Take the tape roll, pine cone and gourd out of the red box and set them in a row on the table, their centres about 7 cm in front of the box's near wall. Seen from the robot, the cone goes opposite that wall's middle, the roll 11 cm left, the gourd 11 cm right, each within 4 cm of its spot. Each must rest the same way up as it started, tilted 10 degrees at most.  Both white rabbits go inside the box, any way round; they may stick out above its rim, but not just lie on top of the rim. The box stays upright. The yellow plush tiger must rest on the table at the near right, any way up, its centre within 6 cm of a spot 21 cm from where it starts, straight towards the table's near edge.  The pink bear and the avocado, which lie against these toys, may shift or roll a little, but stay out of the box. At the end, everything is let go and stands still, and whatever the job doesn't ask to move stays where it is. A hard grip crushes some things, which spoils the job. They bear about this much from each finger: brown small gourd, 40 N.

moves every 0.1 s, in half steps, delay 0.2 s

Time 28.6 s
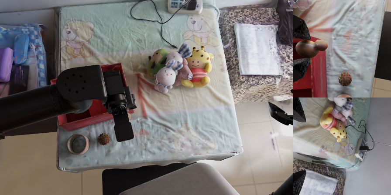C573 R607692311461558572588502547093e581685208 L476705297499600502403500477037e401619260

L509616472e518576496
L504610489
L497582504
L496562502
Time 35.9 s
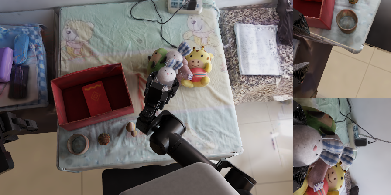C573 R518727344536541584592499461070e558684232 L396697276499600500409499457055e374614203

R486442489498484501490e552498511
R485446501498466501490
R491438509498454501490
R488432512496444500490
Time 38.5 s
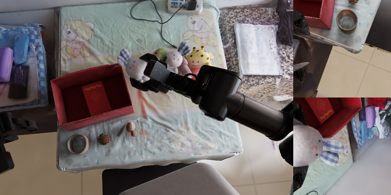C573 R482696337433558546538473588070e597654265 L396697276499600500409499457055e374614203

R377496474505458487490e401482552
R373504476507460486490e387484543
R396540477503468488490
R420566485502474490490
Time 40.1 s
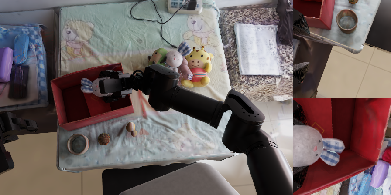C573 R446731330429569515487466593074e559657273 L396697276499600500409499457055e374614203

hold
R502504499
hold
hold
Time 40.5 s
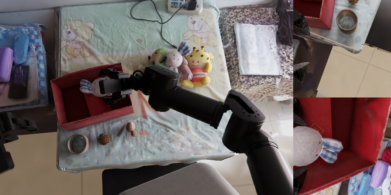C573 R446731330429569515487466593083e561657273 L396697276499600500409499457055e374614203

hold
R518484496
R536466492
R554442492
R565426493
R566426504499518507500
R562434510495538513500
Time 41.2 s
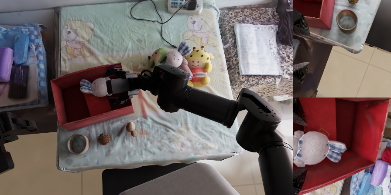C573 R455724328430569515487466593083e571656273 L396697276499600500409499457055e374614203

R566436508493550519500
R572434512492556520500e554548437
R577438517492560520500e534558428
R576444519493560523500
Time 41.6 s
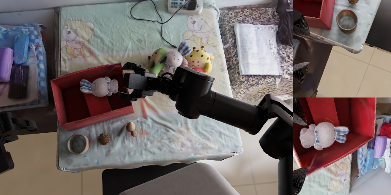C573 R471711332432564535519469593083e586658267 L396697276499600500409499457055e374614203

R572464517492560520509
R568476516490562516509
R554484512488560517507
R553490513488562517500
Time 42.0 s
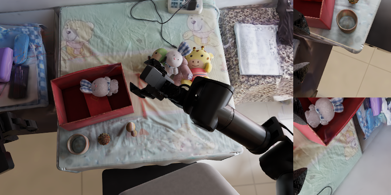C573 R487703337447559561561478576086e588670253 L396697276499600500409499457055e374614203

R553500513488562517500e400554426
R550504512488562517500
R552512511487562515500
R547516511487562515500
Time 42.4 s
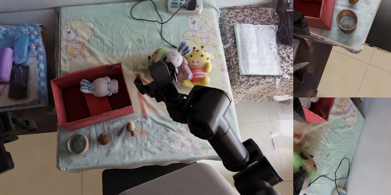C573 R499701340472559576590490541092e572681240 L396697276499600500409499457055e374614203

R540520510487562515500e478498506
R535520512486560513500
R542536529486552509500
R549552543488546508500
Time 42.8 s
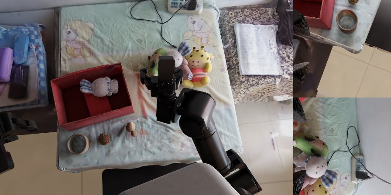C573 R510704343502565576600502495092e559683235 L396697276499600500409499457055e374614203

R541552540491534504500
R522542532492522502500e504484540
R507520519496510500500e504488527
R502502510
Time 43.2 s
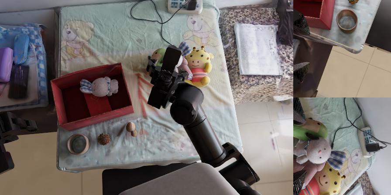C573 R519714350521571567594505465092e557681241 L396697276499600500409499457055e374614203

R497496504
R496496502
R496496502
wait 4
R502504508496508502500
R503508516493518503500
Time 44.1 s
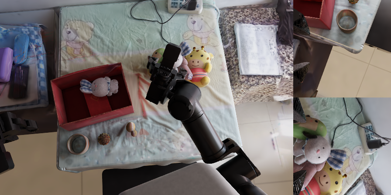C573 R520715351523572566593504463092e557679245 L396697276499600500409499457055e374614203

R506516526489528505500
R509522533486534502500
R515532535486534502500
R521538534489530501500
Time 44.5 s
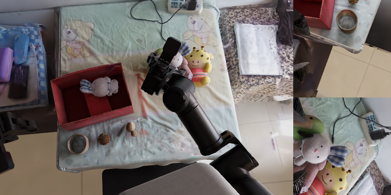C573 R521718355531577556585504448092e555675252 L396697276499600500409499457055e374614203

R524538526490524498500
R523532520493518499500
R518524520497508499500
R516522515
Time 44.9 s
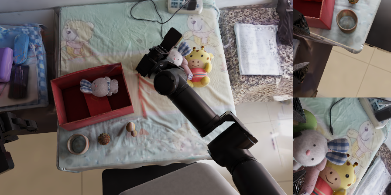C573 R524726360539582542573501431092e552665265 L396697276499600500409499457055e374614203

R510516506
R504508500
R502504499
R501504497
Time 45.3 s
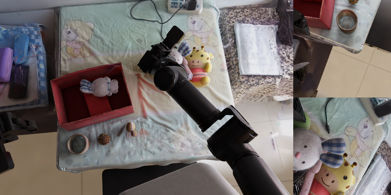C573 R526729363540582541571500430092e552662268 L396697276499600500409499457055e374614203

hold
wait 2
R502502499500500500460
R502502499500500500460
R501502497500500500460
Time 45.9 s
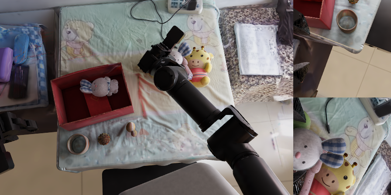C573 R526729363540582541571500430090e552662268 L396697276499600500409499457055e374614203

R500506496498500501460
R498506496498500501460
R498504496497500499460
R498504496497500499460
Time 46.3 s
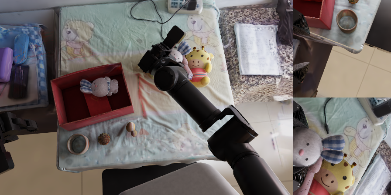C573 R527729363540582541571501430068e552662268 L396697276499600500409499457055e374614203

R499480494502494499490
R501456493504488498490
R501434497506486499490
R498424501509484500490
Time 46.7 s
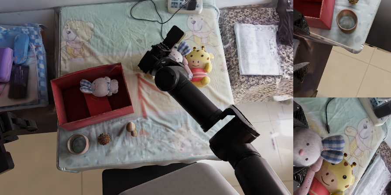C573 R527727362540582542573499432068e554663268 L396697276499600500409499457055e374614203

R495432504513470498490
R498446505513460498490e568516481
R500446509517448499490
R496440511521442499490
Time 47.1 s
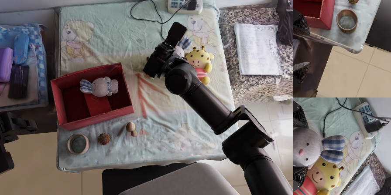C573 R526714362532578553584502446068e565665265 L396697276499600500409499457055e374614203

R500438509521442497490
R496442506518444496490
R499452507516460497490
R502460508512472497490
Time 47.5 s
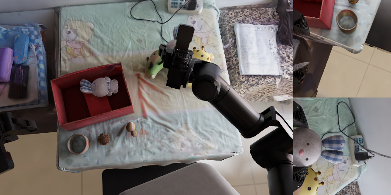C573 R524704363506570571599505486068e584664263 L396697276499600500409499457055e374614203

R500478504505486497490
R503484507e501502497
R498490505e496506495
R499494503
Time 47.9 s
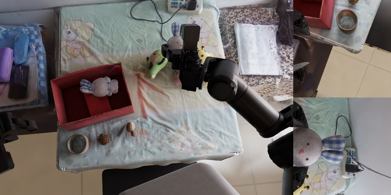C573 R524699364495566575600504504068e593660262 L396697276499600500409499457055e374614203

R501494502
R502494504
R502494504
R501496502
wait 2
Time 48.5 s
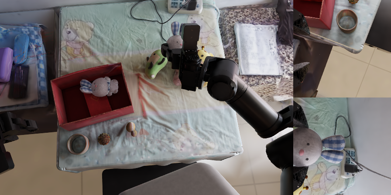C573 R524698364495566575600504504068e593661262 L396697276499600500409499457055e374614203

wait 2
R488498493498488501490
R475498485498476501490
R462494476496460500490
R449496467491450500490
R446490466491444500490
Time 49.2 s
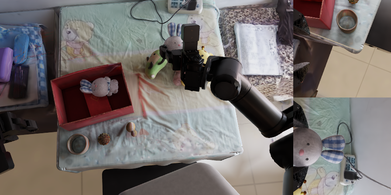C573 R520698361484567573598505517068e595659263 L396697276499600500409499457055e374614203

R443490465492442502490
R446490466493442499490e500462529
R445492464493440499490
R441490464492440502490
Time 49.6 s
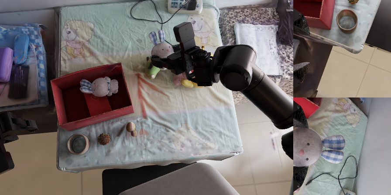C573 R508697353456571555583508555068e598650267 L396697276499600500409499457055e374614203

R443494463491440500490
R443496463490440498490
R443496463490440498490
R428496455493448499490
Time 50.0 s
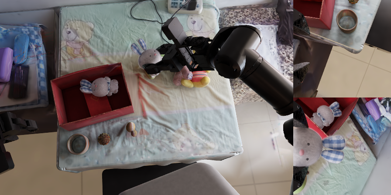C573 R495696344436573525550514585068e595642275 L396697276499600500409499457055e374614203

R413500444495456498490e428490530
R398500431495460498490e418500523
R393500429494464501490
R399514433494458501490
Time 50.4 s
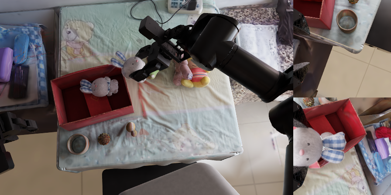C573 R479695334432573497516519597068e582635282 L396697276499600500409499457055e374614203

R408530437493454499490
R436562458496474497490
R456584472498494496490
R485598483
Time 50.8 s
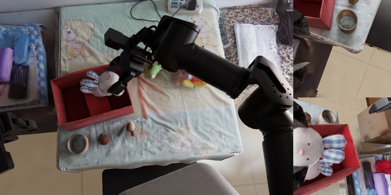C573 R458698320435572474486523596068e563635285 L396697276499600500409499457055e374614203

R494594487
R505574496
R504556494e485530483
R501542497e485524487
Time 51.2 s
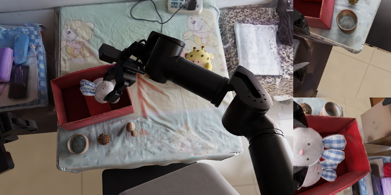C573 R454715318437573473486523596068e555642282 L396697276499600500409499457055e374614203

R497536495
R501522497498500501514
R503510496500500500514
R503504496499500498512
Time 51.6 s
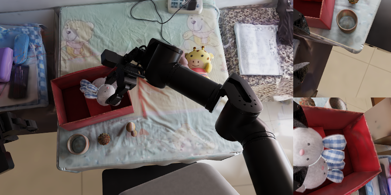C573 R454723318436572473486523596068e552645279 L396697276499600500409499457055e374614203

R503502496499500498506
R502504499
hold
hold
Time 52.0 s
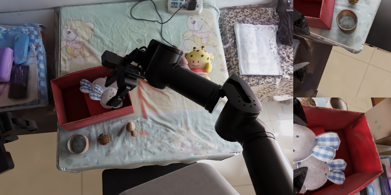C573 R454723317437572473486524596081e552646279 L396697276499600500409499457055e374614203

hold
hold
hold
hold
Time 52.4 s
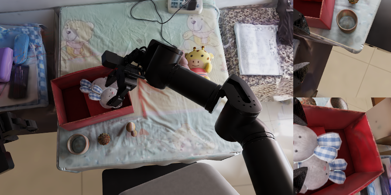C573 R454724317437573473486524596081e552646279 L396697276499600500409499457055e374614203

hold
hold
R516482506
R531462514
R552440526
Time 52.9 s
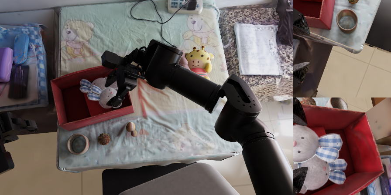C573 R455723317437573473486524596081e553645279 L396697276499600500409499457055e374614203

R565430529
R568438527506522504500
R564450523512542503500
R570456507513552505500
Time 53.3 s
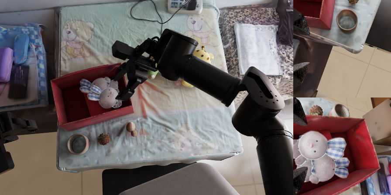C573 R466713322436573475489523597081e566643281 L396697276499600500409499457055e374614203

R572456503514558507500
R587460505514560507500e595572415
R595466508516558506500e573580403
R599474508511560504461
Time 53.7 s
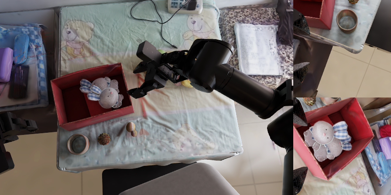C573 R482705326432573511529512595081e589649273 L396697276499600500409499457055e374614203

R604482508505562502461
R608490513500564500467
R614500512496564497484
R621506513495564498495
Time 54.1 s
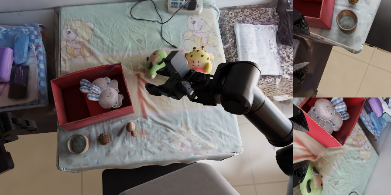C573 R503700329445571545568506574052e599663255 L396697276499600500409499457055e374614203

R629510514495564498500
R634512516494564496500e508522443
R630512513496562495500e504518452
R608516513496562495500
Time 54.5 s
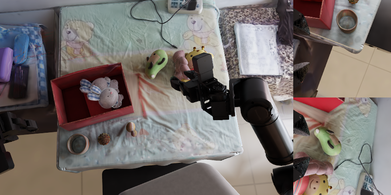C573 R529701333473573563594505534043e598672242 L396697276499600500409499457055e374614203

R582518510494564496500
R569540520488548497500
R571558533482530500500
R559552536484524499500
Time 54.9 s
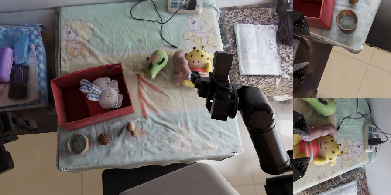C573 R550704336505576564600502490042e594676236 L396697276499600500409499457055e374614203

R532540529487520502500
R507522514492508502500
R504506505
hold
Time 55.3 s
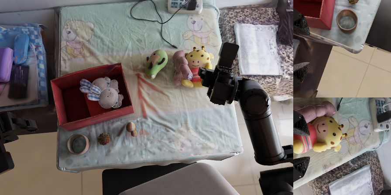C573 R559714342514583554597500475042e590676240 L396697276499600500409499457055e374614203

hold
hold
R505514511
R508530521
R511544528
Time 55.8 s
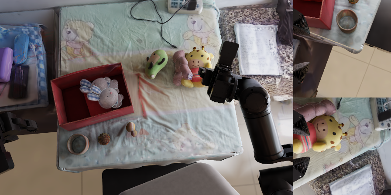C573 R559715343514583554597500475042e590676241 L396697276499600500409499457055e374614203

R511550532
R511546528
R509538524
R508530521
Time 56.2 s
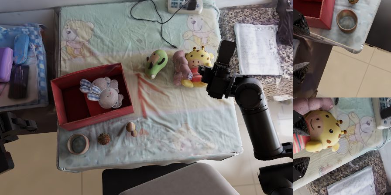C573 R561724348514583554597500475042e590675243 L396697276499600500409499457055e374614203

R506526517
R502514510
R502504504
hold
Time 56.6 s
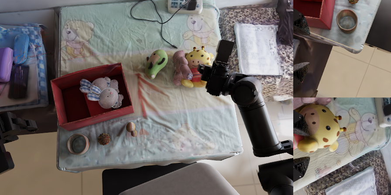C573 R563730352515583554597500474042e589675245 L396697276499600500409499457055e374614203

Re492504497
Re492504497
hold
hold
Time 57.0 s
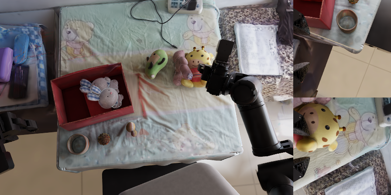C573 R563730352515583554597499475042e589675245 L396697276499600500409499457055e374614203

hold
R499500498500500500460
R500500500500500500460
R500500500500500500467
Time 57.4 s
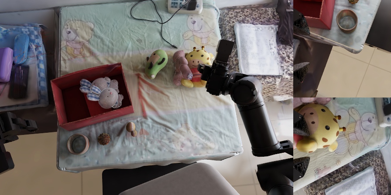C573 R563730352514583554597500474038e589675245 L396697276499600500409499457055e374614203

R500500500500500500482
R500500500500500500482
R500500500500500500482
R519494493
R540490486
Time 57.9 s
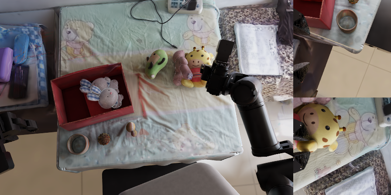C573 R563730352514583554597500474019e589675245 L396697276499600500409499457055e374614203

R558482481
R559476481
R543448484
R526426485
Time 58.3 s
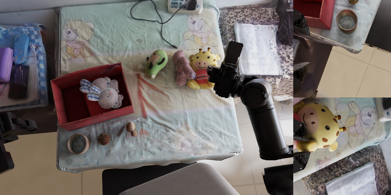C573 R570728349514583553597500475019e593674242 L396697276499600500409499457055e374614203

R507404492e494498510
R502396495e490496520
R495412503
R499436503
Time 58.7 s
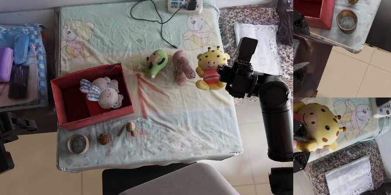C573 R575713345515584552597499475019e596673242 L396697276499600500409499457055e374614203

R500468500
R500486504e512492503
R502496504e513494500
R501496502
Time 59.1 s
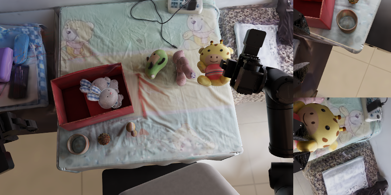C573 R574703345514583553597500474019e596672244 L396697276499600500409499457055e374614203

R498496501
R498496501
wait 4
R499498479
R497498457
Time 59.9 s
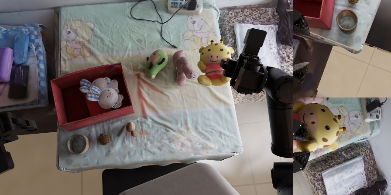C573 R574703345514583554597500474019e598671244 L396697276499600500410499457055e374614203

R494502423
R492500400e593468420
R490504381
R485510372
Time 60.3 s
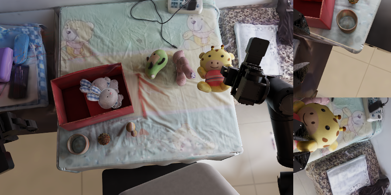C573 R573701335514583554596501473019e603671236 L396697276499600500410499457055e374614203

R485528381
R489544394
R490568418e517486414
R490584438e510486429
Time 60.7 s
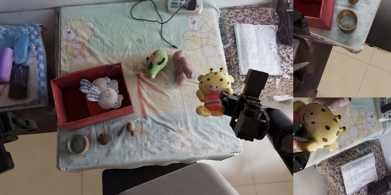C573 R571703312515582555597500474019e615666218 L396697276499600500410499457055e374614203

R495590456
R492588469
R498566481
R498550486
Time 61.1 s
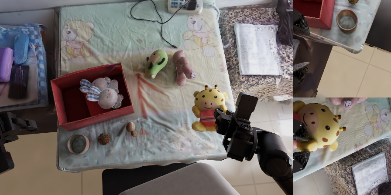C573 R569718302514582555597500475019e616665205 L396697276499600500410499457055e374614203

R499538494
R499534494
R500520496500502500526
R500508496500502500526
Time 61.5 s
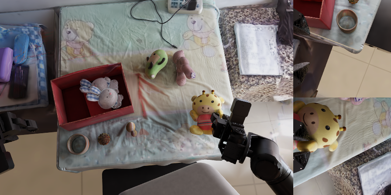C573 R569728301515583554597500475019e614666202 L396697276499600500410499457055e374614203

R498504496500500500522
R498504496498500501509
R498504496
hold
